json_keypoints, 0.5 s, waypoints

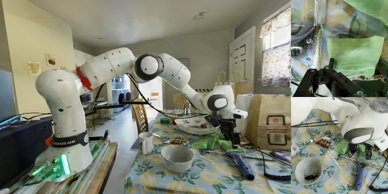R 787 119 18, 14 -3 -99, 21 98 0, 81. Camera 292 -484 377, 5 99 -9, 100 -5 -5
{"arm": {"points": [771.0, 122.8, 136.4, 776.6, 69.7, 17.6, 798.1, 168.3, 17.5]}}

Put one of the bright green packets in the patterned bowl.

{"arm": {"points": [768.7, 124.3, 136.7, 775.9, 79.3, 17.9, 794.0, 161.9, 17.8]}}
